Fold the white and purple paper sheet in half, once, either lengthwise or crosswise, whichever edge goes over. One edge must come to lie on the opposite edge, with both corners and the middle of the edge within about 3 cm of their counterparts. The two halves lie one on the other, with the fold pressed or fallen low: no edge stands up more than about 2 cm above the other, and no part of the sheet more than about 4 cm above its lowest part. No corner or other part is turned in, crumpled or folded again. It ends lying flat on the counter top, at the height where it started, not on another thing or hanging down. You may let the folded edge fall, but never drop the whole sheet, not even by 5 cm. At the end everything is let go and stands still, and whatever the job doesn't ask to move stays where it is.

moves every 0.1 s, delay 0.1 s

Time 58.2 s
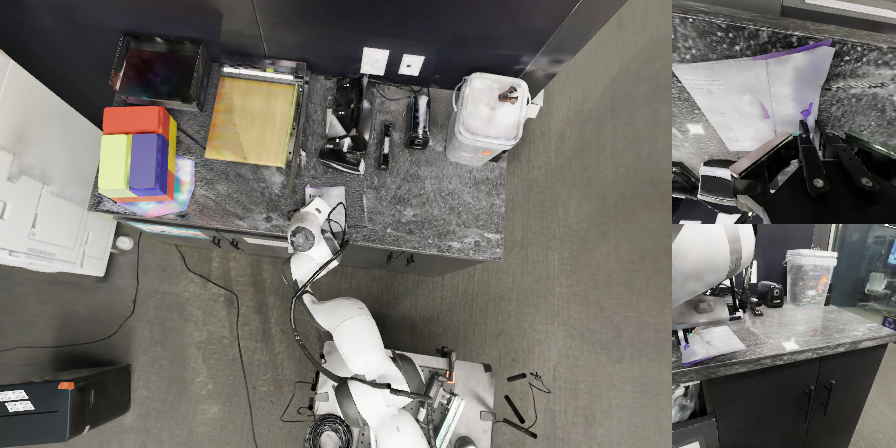C578 R479859338499589546400501497009e527770204

R490493508504500501492
R490492507504500501492
R490492507504500501492
R490492507504499501492
R491493506503499501492
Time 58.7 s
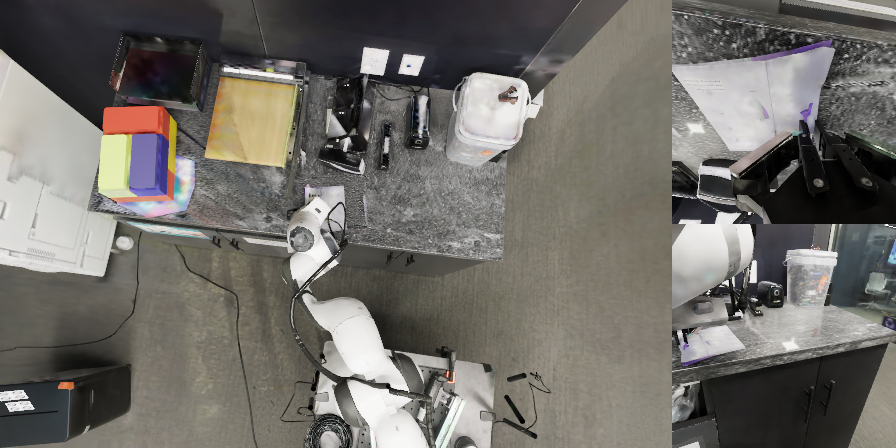C578 R478858339499588547400501497009e527770204

R494494505
R497495504
R500496503
R501497501
hold
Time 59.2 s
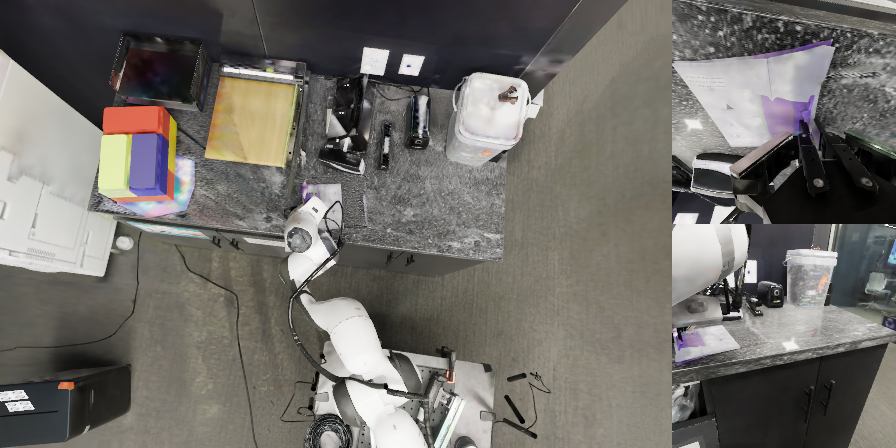C578 R476857340498587549400500496009e526771204

hold
hold
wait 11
R500500498500500500522
R500498497500500500522
R500494496500500500521
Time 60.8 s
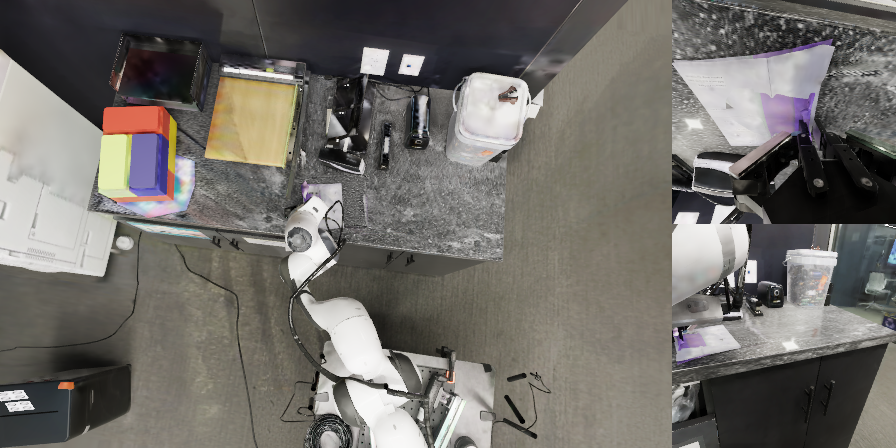C578 R477857340499587549400500496019e526771204

R500490495500500500512
R500477489500500500518
R500467484500500500515
R500456478500500500540
R501449473500500500540
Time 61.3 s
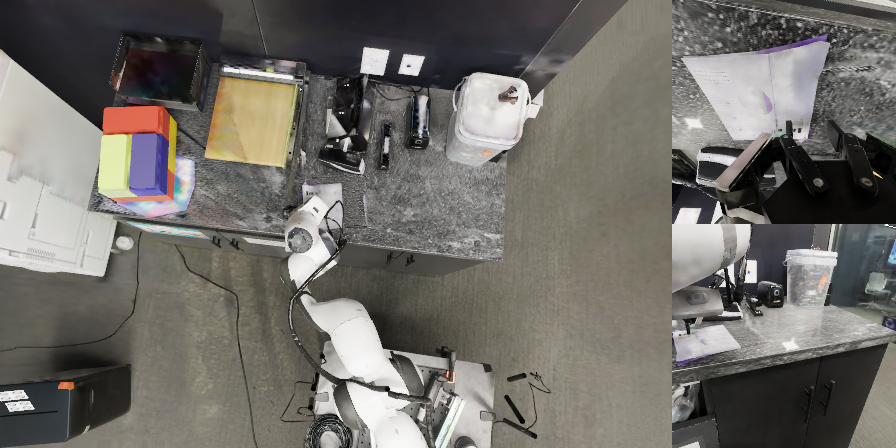C578 R476849338498587550400500496049e527764202

R502449470499500499538
R503452469499501499532
R505463473499501499524
R506473476499501498515
R506486482498501498506
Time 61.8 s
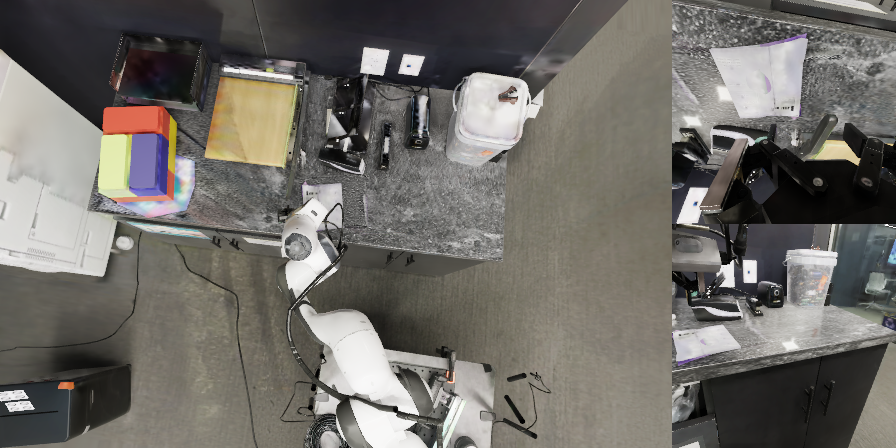C578 R476833331496587550400498496084e528751196

R506494488
R505498492
R503499495
R503498496
R502497497
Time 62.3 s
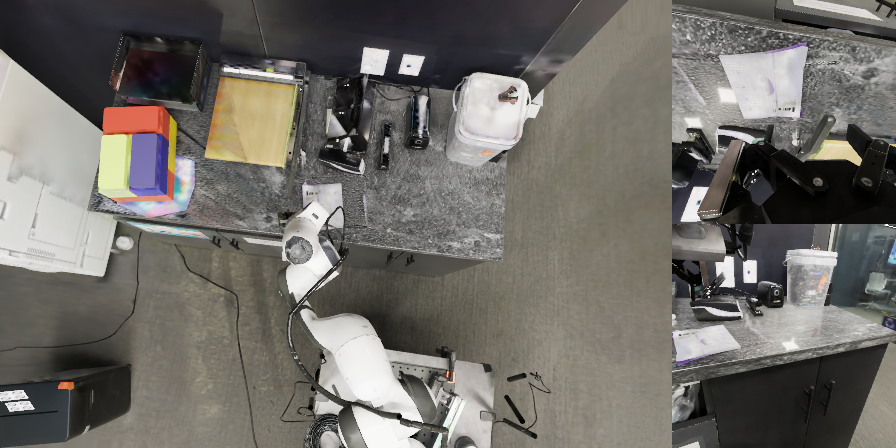C578 R477833329497587549400499496084e529748194

R502496497
R501497498
R501498499
hold
hold
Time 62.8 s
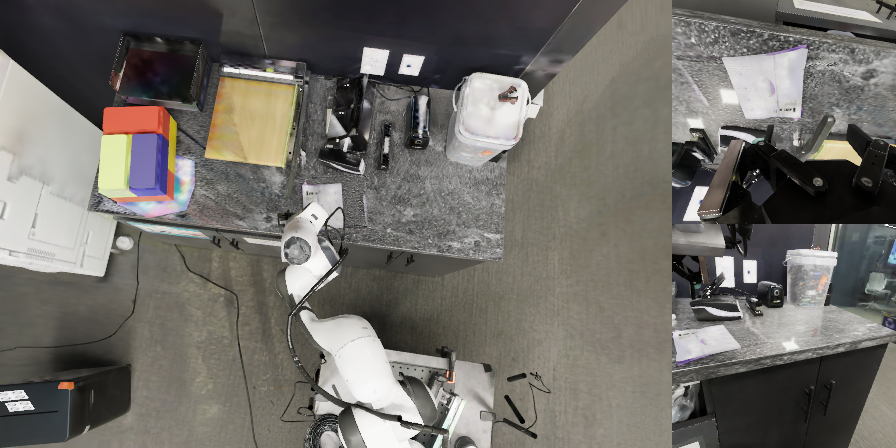C578 R477832328498588548400500497084e529747194

R501501501
hold
hold
hold
hold
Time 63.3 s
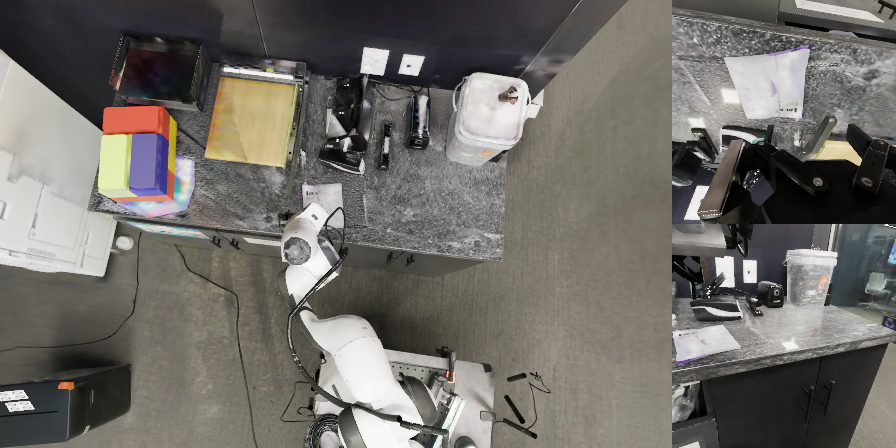C578 R477832329499587548400500497084e529747194

hold
hold
hold
hold
hold
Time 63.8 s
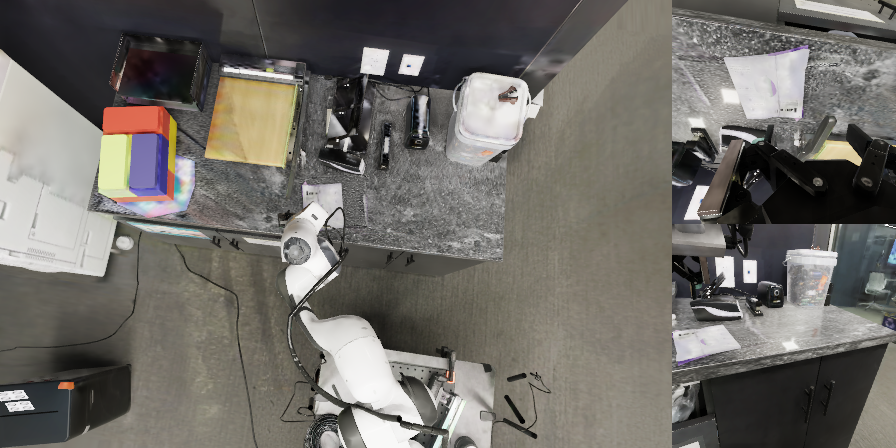C578 R477832328499587548400500497084e529747194

hold
hold
hold
hold
hold
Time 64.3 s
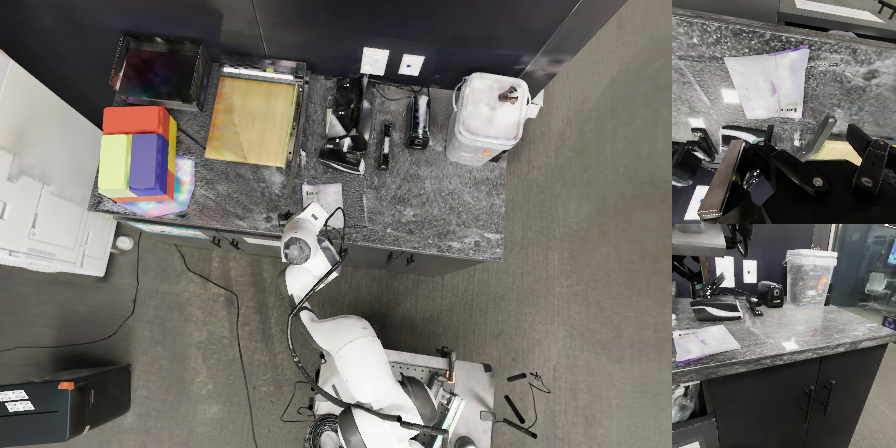C578 R477832328499587548400500497084e529747194

done
